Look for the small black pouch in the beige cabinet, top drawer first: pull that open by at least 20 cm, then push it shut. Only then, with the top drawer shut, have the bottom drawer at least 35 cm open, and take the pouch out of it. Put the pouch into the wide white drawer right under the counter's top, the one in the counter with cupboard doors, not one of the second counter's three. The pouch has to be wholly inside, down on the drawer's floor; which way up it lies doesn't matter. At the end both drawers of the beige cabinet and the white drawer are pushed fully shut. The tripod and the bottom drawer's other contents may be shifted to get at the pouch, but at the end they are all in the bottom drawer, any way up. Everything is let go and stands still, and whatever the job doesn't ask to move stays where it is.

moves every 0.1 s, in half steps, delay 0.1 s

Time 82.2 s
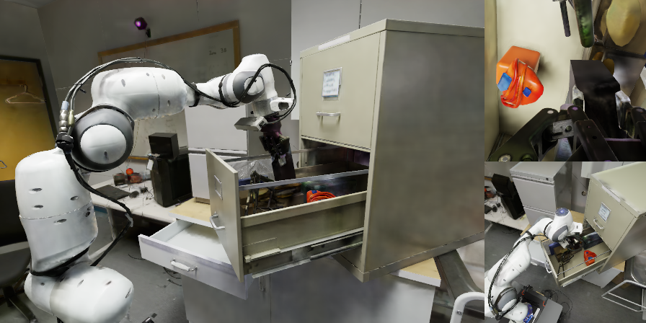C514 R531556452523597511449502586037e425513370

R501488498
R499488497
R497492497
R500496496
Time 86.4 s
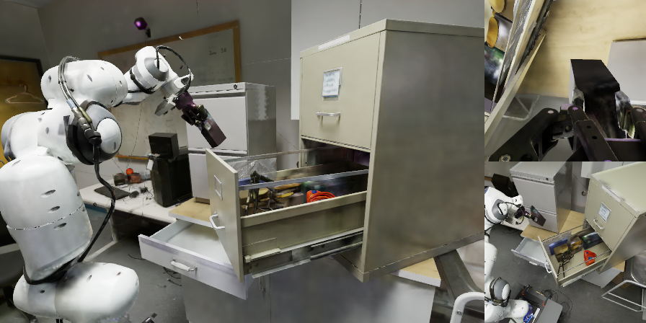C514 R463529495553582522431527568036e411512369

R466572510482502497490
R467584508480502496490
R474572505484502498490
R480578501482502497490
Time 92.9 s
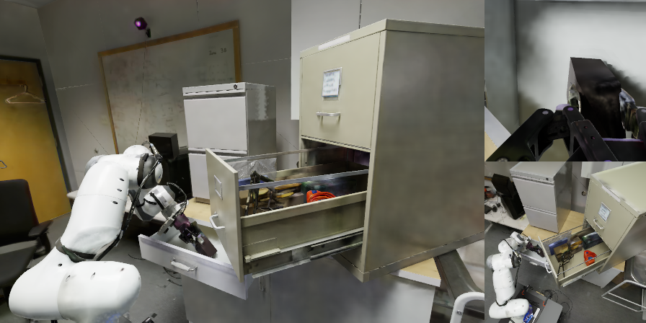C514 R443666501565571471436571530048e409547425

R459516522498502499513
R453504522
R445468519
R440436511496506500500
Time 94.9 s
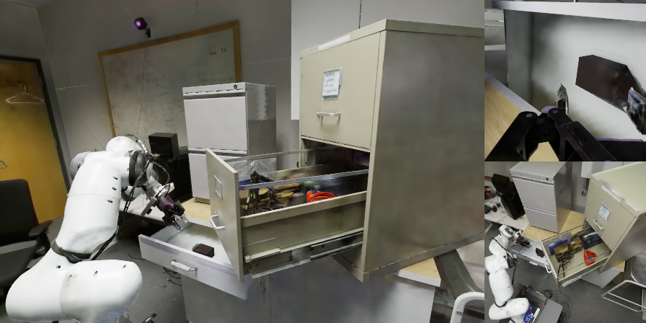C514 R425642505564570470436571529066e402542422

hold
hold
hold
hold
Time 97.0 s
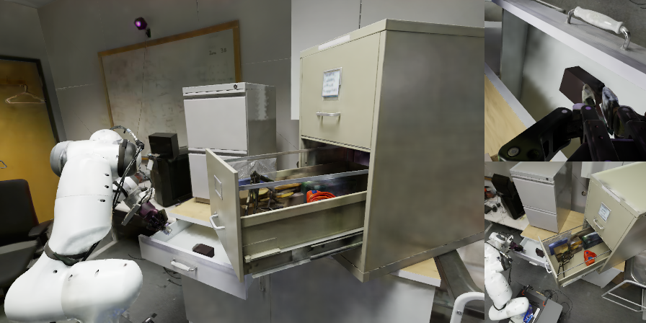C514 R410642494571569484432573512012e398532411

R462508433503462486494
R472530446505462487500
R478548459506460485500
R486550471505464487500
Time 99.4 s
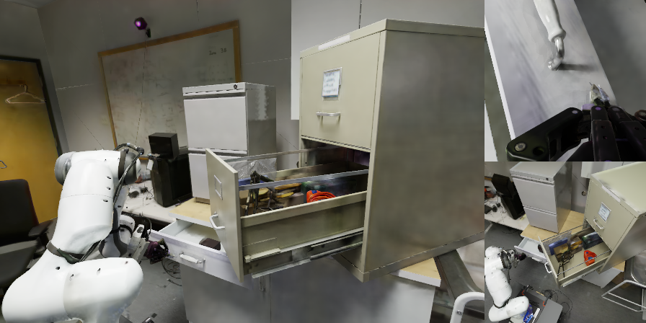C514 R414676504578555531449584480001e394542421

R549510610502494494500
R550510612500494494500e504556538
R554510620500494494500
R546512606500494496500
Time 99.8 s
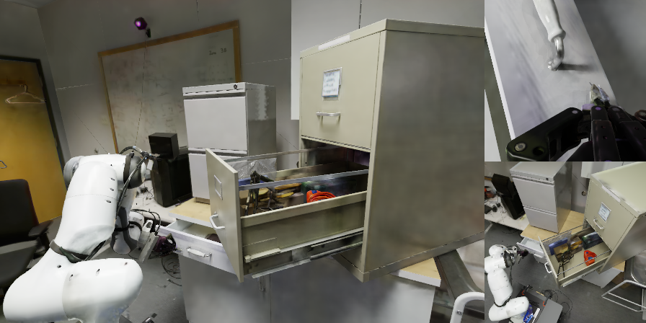C514 R420676514578555531449584480001e396546424

R549512610501494496500
R550512612501494496500
R554510620501494496500
R547510604500494496500
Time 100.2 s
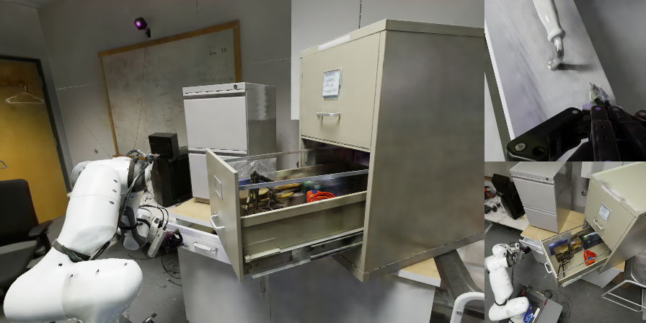C514 R425676523578555531449584480001e398551427

R544510601500494496500
R540510595500494494500
R535512585502496494500
R532512577501496496500
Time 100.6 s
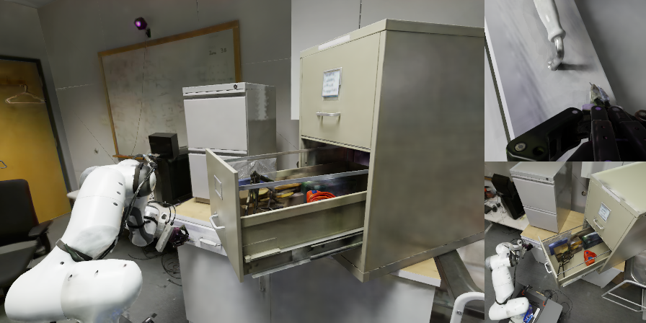C514 R430676533578555531449584480001e400556430

R526512566501496496500
R520510557500494496500
R518510552500494496500
R516510547
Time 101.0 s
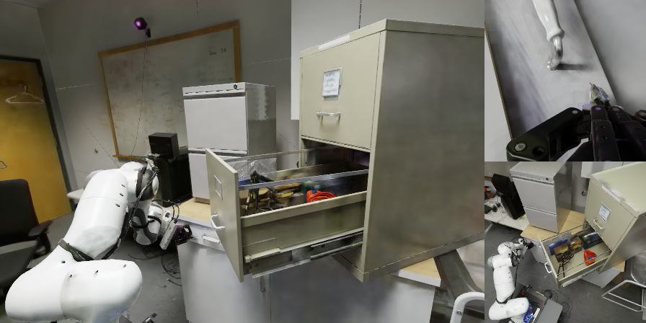C514 R433677538578554532450584480001e401559432

R516510547
R515508544
R515508544
R515508544
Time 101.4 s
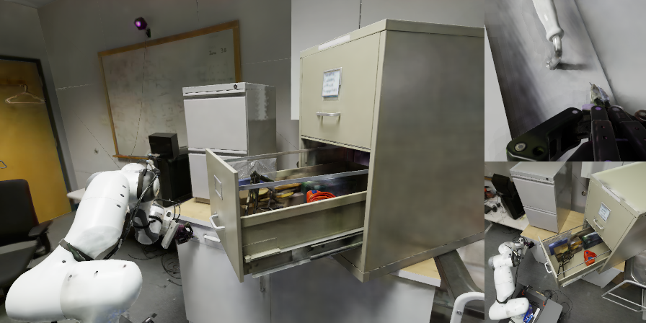C514 R434677540578554532450584480001e401561433

R517508545
R518508548
R520506553
R523506556
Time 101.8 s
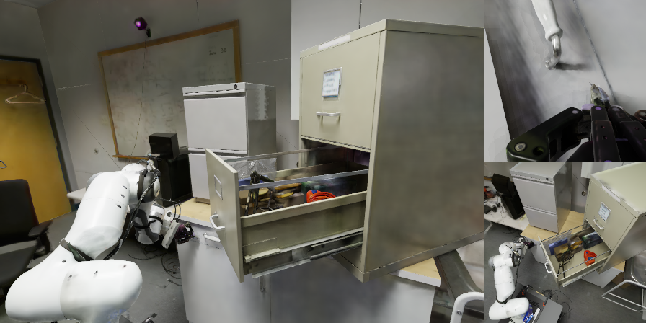C514 R434677541578554531450584479001e402561433

R518504548
R515504543503494497500
R513502537503494497500
R509502532503494497500
R507502526503494497500
R505502521503494497500
R502502516503494497500
R502502516503494497500
R502502516503496497500
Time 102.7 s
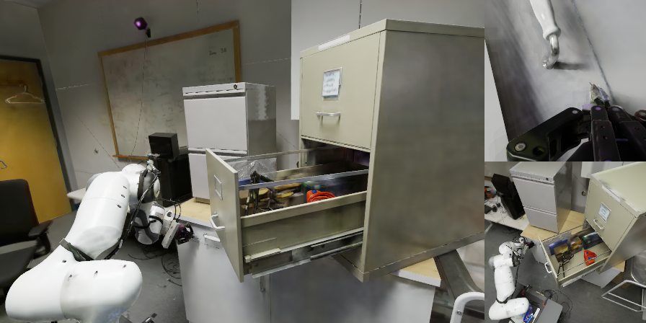C514 R434678541578555531450584479001e401562433

R502502516501496496500
R503500514501496496500
R503500514501496496500
R503500514501496496500
R503500514501496496500
R503500514501496496500
R503500514503496497500
R489492489
R477482465
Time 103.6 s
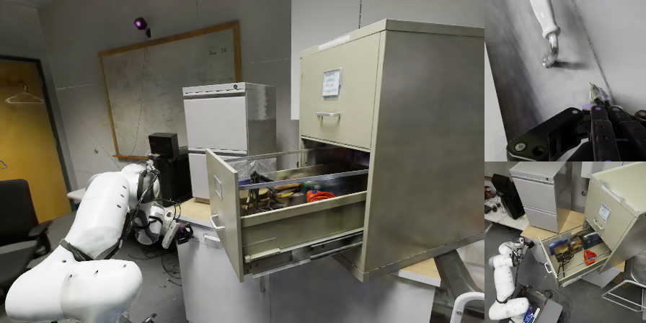C514 R434678541578554531450584478001e401562433

R465474437
R469472432
R473448399501504498500
R482426372499508497500
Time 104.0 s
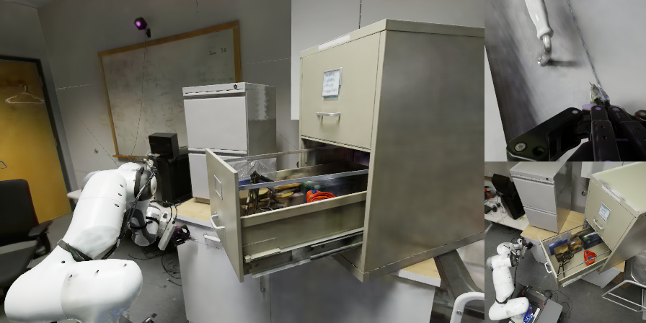C514 R429677537577554534451584478001e399558431

R502402353495512496500
R509414373495512496500
R520404366495516496500
R530398357495518496500
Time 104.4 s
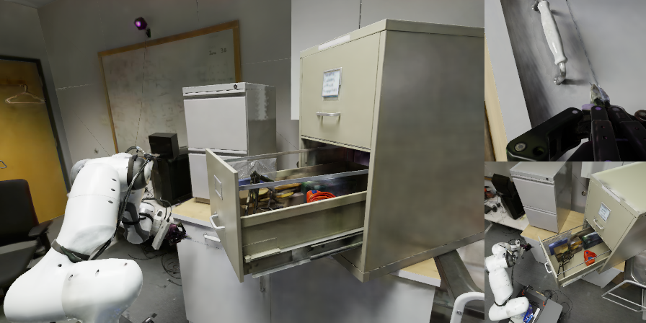C514 R429666525579553532452585478001e399545423

R524422378494516498500
R525414370494516498500
R529406361493518497500
R525424381493516497500
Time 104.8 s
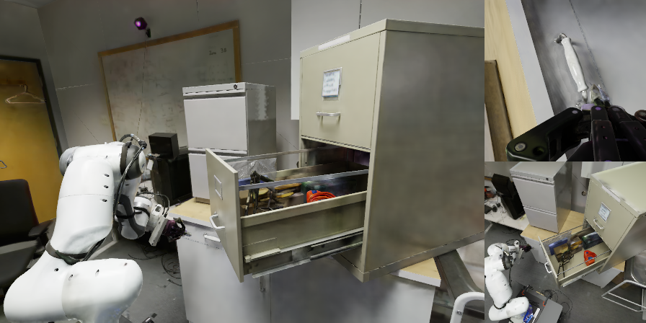C514 R433655513581552527452586480001e400534414

R526412373491516496500
R530404364491516496500
R525424383491514496500
R526414375491514496500
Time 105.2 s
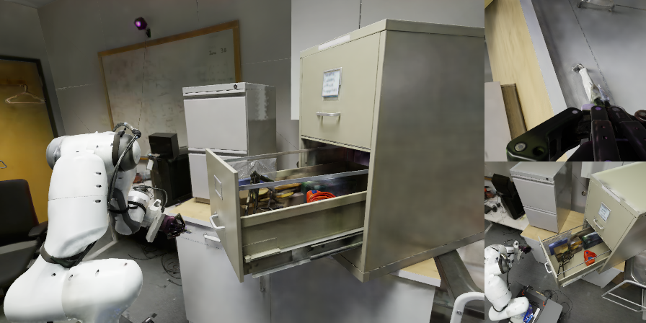C514 R437644501583551522452586482001e402526404

R530406364489516496500
R535392351487518495500
R526414375488514497500
R529410372490514498500
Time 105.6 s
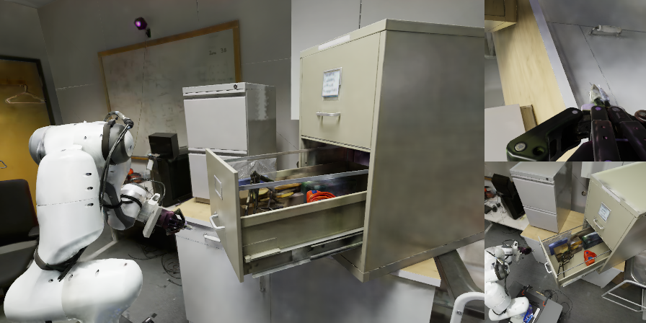C514 R440633490585550517452586483001e403519393

R535408363488516497500
R544400350489518496500
R534422376491514496500
R538420371491512496500
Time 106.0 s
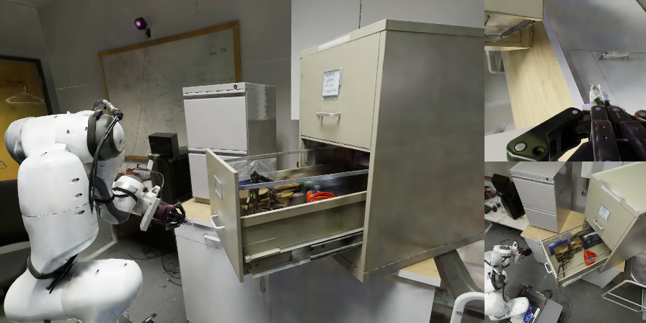C514 R446619476586549510452586484001e406513377

R547420364489514496500
R561412352486516497500
R546434378490514498500
R548448401492512499500
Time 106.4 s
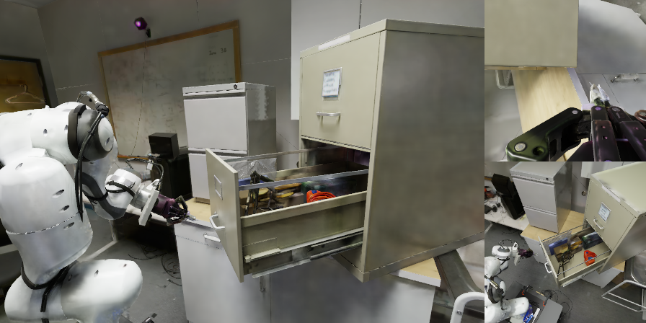C514 R452609464588548505453587484001e407511364

R547464420492510499500
R547472430492508499500
R546476438492508499500
R541480452492506499500
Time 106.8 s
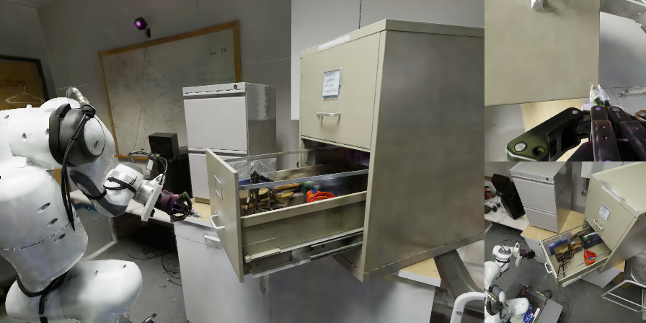C514 R459603457588548501452587485001e409511354

R537484461493504497500
R531490469494502498500
R528494472494502498500
R525496475
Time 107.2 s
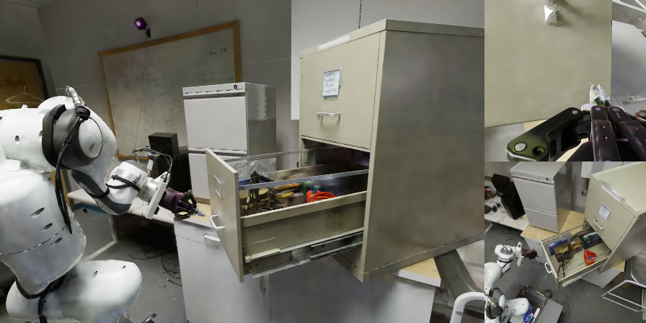C514 R463602455588548499452587485001e410511352

R524496477
R524496482
R520496482
R514496482
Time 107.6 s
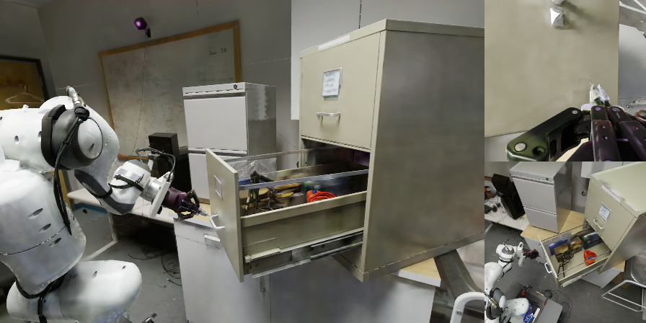C514 R466601455588548498453587485001e410511352

R509496482
R505496483
R505498483
R505498483
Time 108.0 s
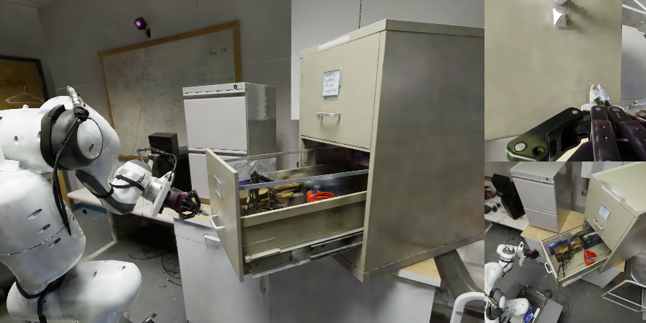C514 R467601454588548498453587484001e410511351

R505498483
R503500486
R501500492
hold
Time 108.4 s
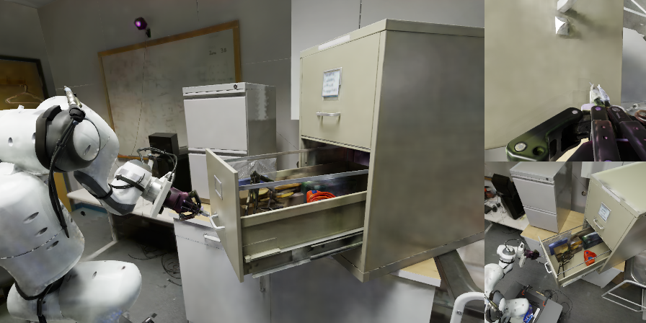C514 R468601452588548498452586483001e410511350

hold
R497500503
R497500503
R497500503
R499500504
hold
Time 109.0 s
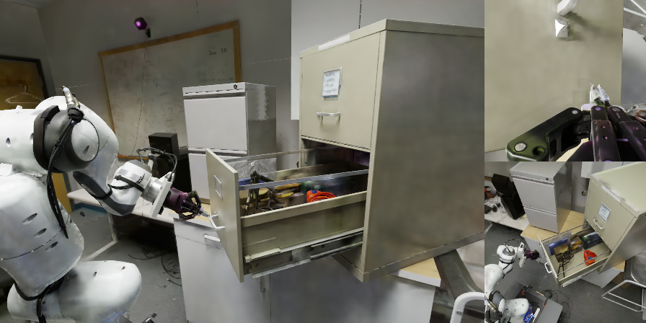C514 R468601452588548498453587483001e410511349

hold
R518502509
R535502514
R563502525
R589502535
R606502542
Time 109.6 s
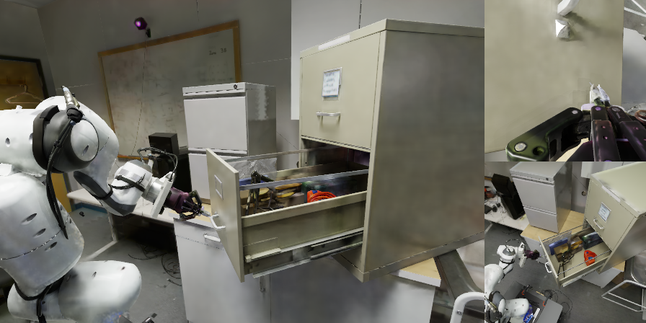C514 R470601453588548499453587484001e410511350

R622502546
R629502549
R631502549
R607502540
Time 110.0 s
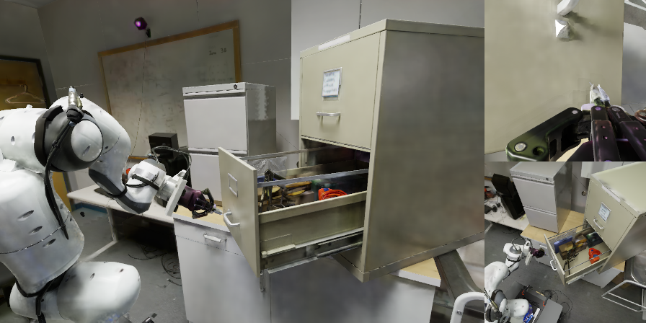C514 R481601457588548499452586484001e411511353

R607502540
R609502541
R618500544
R601500538
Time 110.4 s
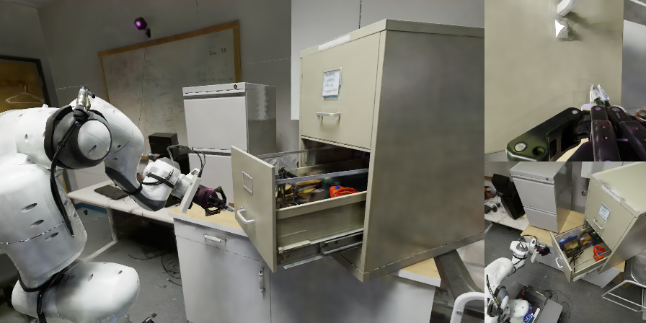C514 R493601461588548499452586484001e413511360

R609500541
R614502543
R622502546
R605502539
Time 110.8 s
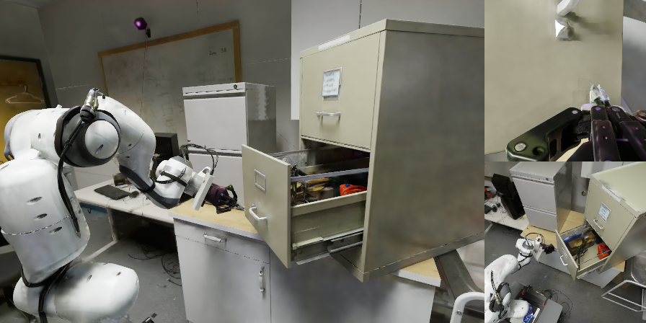C514 R502601464587549499452586484001e415511365

R612500542
R617502542
R624500545
R607500540
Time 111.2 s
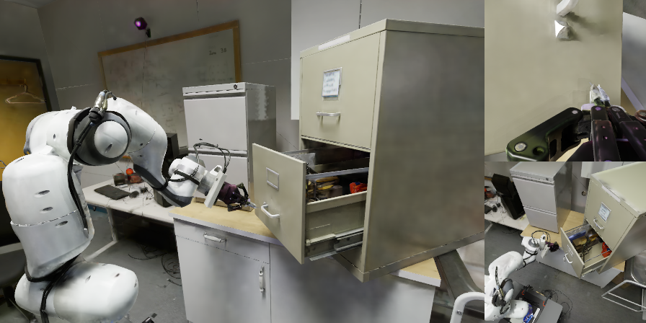C514 R513601468587549498451586484001e417512371

R613500540
R619500542
R626500545
R609500539
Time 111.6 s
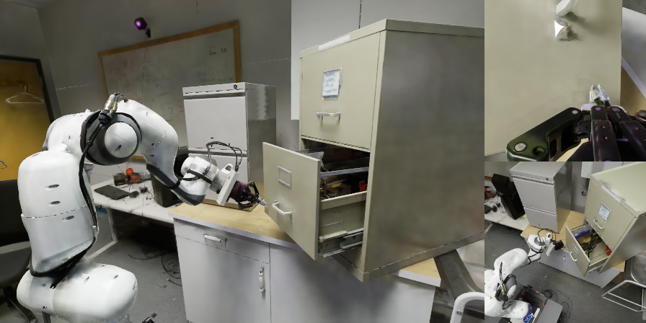C514 R525601472587549498451586484001e421514379

R615500541
R619500542
R626500545
R607500540
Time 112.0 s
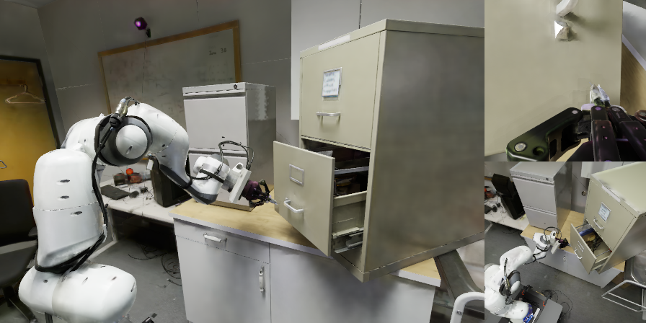C514 R535601476587549498452586483001e424517385

R613500540
R617500542
R624500545
R606500537
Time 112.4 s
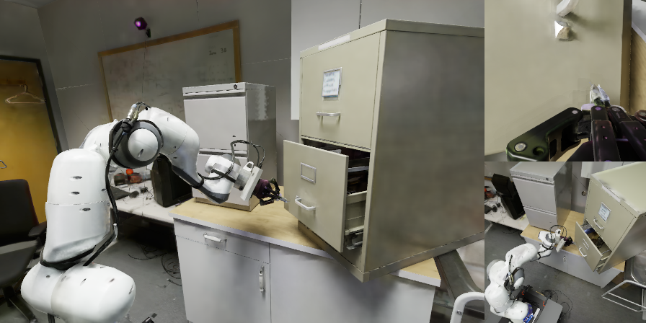C514 R547601480587549498452586483001e428521392

R600500535
R592500534
R581498530
R573498529
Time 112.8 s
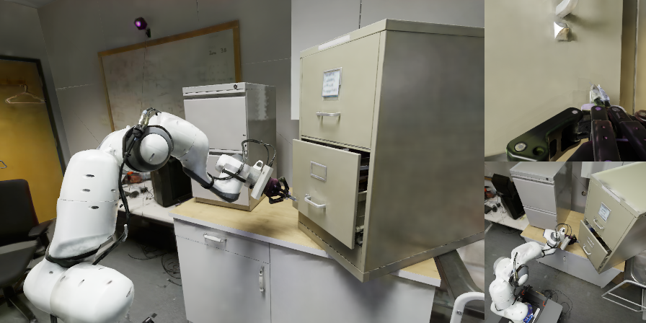C514 R556601483587549498452586483001e433525397

R565498526
R558498523
R552498521
R548498519
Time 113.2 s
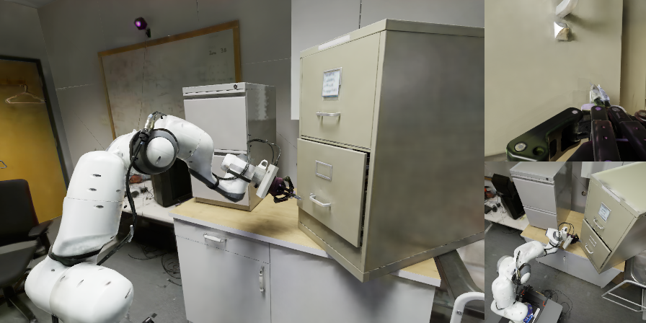C514 R561601485587548498452586483001e435527400

R545498518
R543498517
R543498517
R543498517
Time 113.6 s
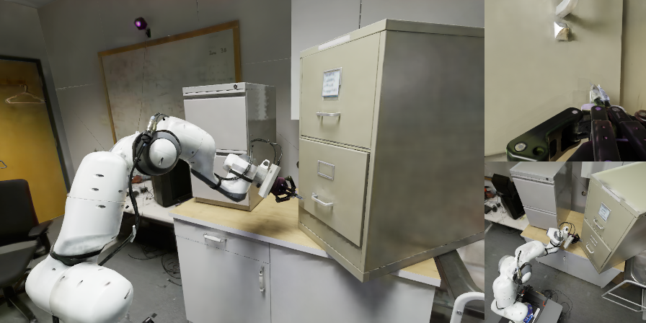C514 R562601485587548497452586483001e436528401

R543498517
R543498517
R541498516
R541498516
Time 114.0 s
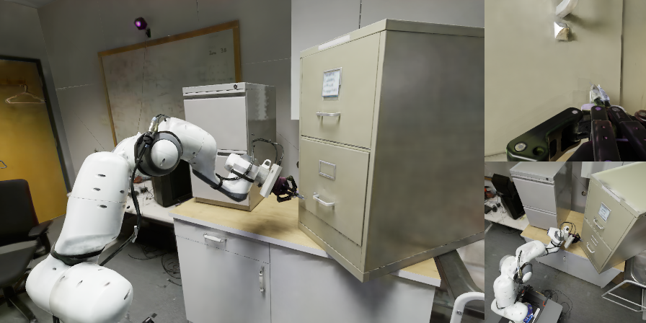C514 R564601486587548497452586483001e436529401

R541498516
R541498516
R545498518
R548498519
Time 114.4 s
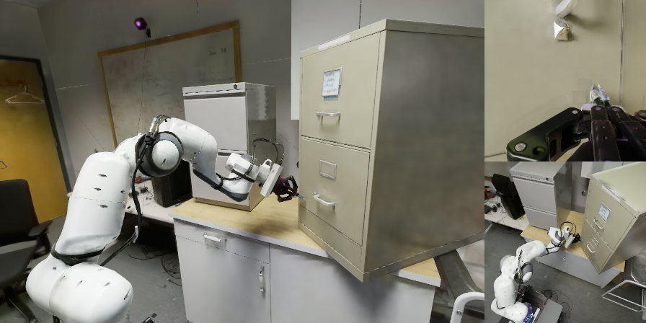C514 R564601486587549497451586483001e437529402

R552498521
R556498522
R533498513
R510498506
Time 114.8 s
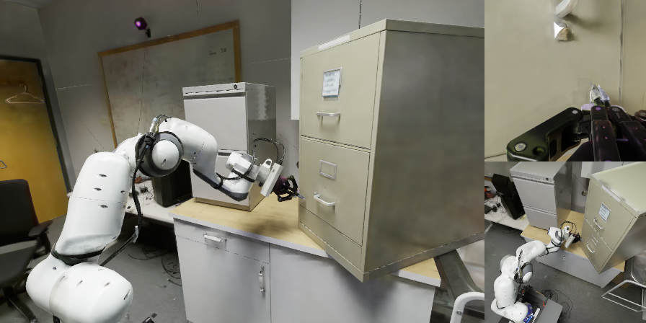C514 R564601486587550497451585483001e437529402

R484490496
R458482488
R433476478
R430474475
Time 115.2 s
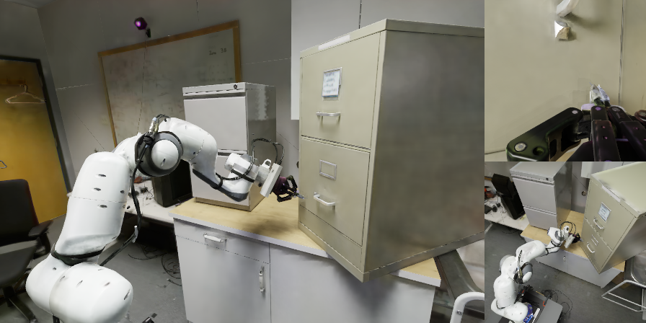C514 R562601486587548498452586481001e435528400

R427472467
R434476465
R439480463
R447484466
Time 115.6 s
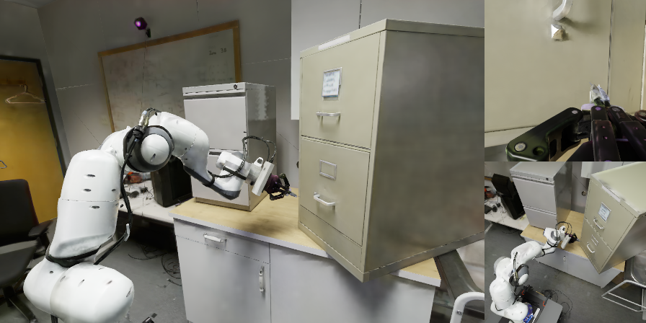C514 R554598484587548499452586481001e431524396

R453486471
R461486474503504497500
R464488477503504497500
R468488479503504497500
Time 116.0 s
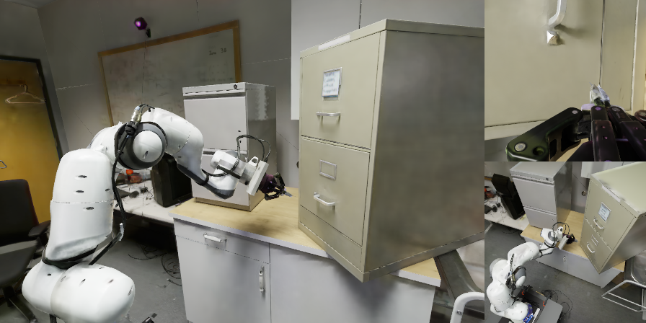C514 R550597482587549499452586481001e429521393

R468488479503506497500
R469488479501506496500
R474488483501506496500
R480490486503504497500
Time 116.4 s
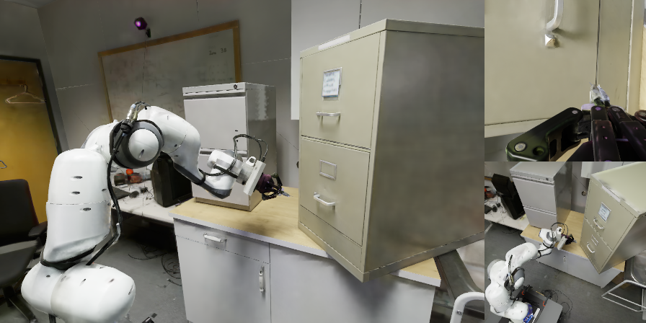C514 R547596481587549499452586481001e428520390

R484492487503504497500
R487492489503504497500
R487494489503504497500
R488494491503504497500
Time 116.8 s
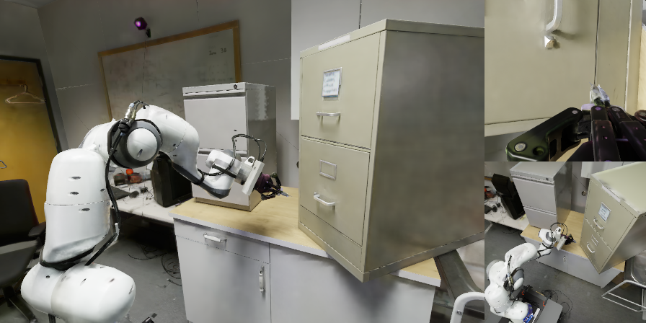C514 R546596480587548499452586481001e427520390

R490494492
R492494493
R498496495
hold
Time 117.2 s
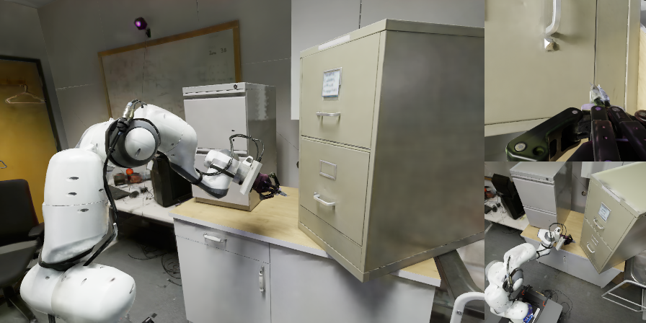C514 R544595479588548498453587483001e426519389

hold
hold
hold
R500502504
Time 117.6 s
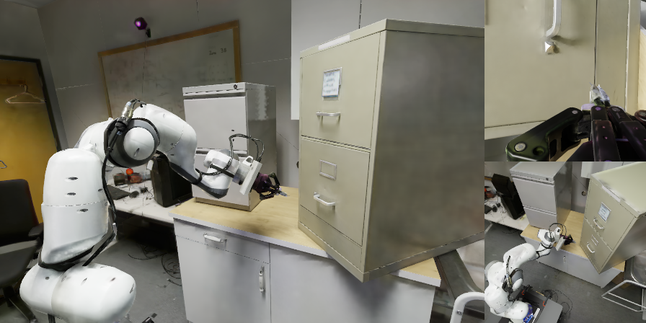C514 R544595479588547498453587483001e426519388

R500502504
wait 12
R501498503500500500540
R501498503500500500540
R501498503500500500540
R501498503500500500540
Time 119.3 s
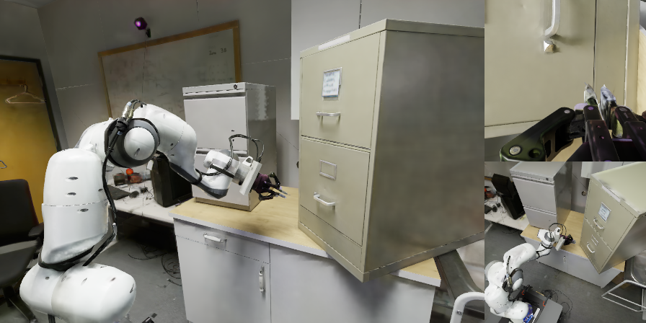C514 R544595479588547498453587483017e426519389

R501498503500500500540
R501498503500500500540
R502500501500500500540
R502500501500500500540
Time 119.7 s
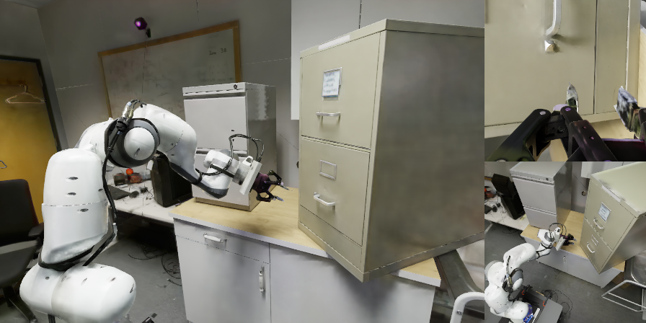C514 R544595479588547498453587483052e426519389

R502502501500500500532
R500500500500500500523
R500500500500500500515
R500500500500500500506
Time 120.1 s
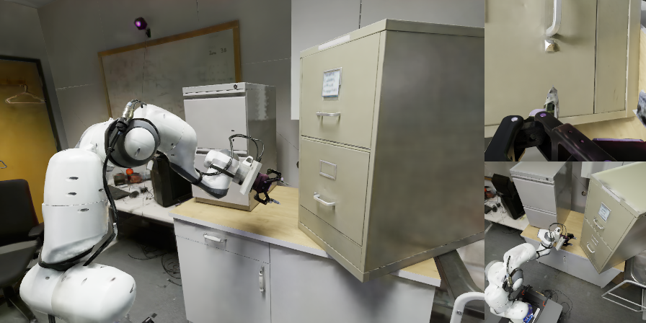C514 R545595479588547498453587483086e426519389

hold
hold
hold
hold
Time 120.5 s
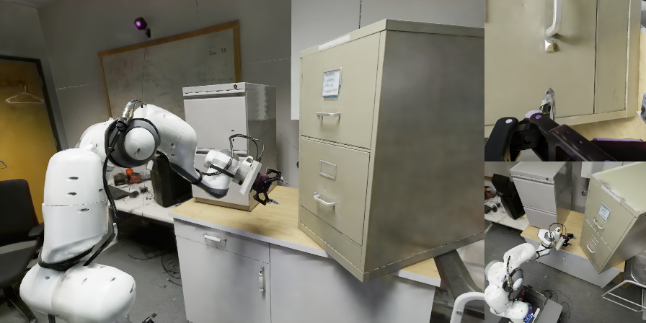C514 R545595479588547498453587483088e426519389

hold
hold
hold
hold
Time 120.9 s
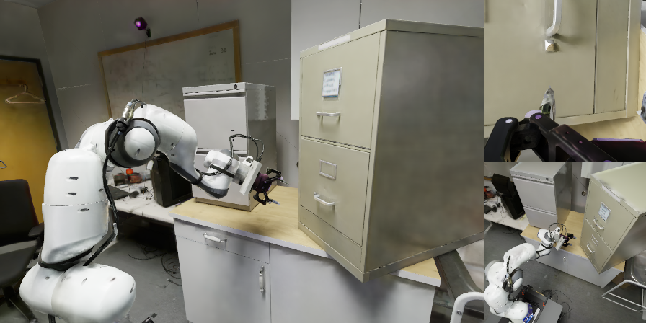C514 R545595479588547498453587483088e426519389

hold
hold
hold
hold
